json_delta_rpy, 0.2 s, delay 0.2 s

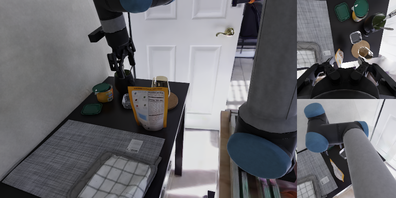R 482 -105 234, -10 -13 -99, -6 -99 14, 85. Camera 173 506 536, 30 -79 -54, -94 -32 -6

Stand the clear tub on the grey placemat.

{"arm": {"position": {"x": 6.7, "y": -7.3, "z": -17.8}, "rotation": {"roll": -0.2, "pitch": 1.1, "yaw": 2.9}}}
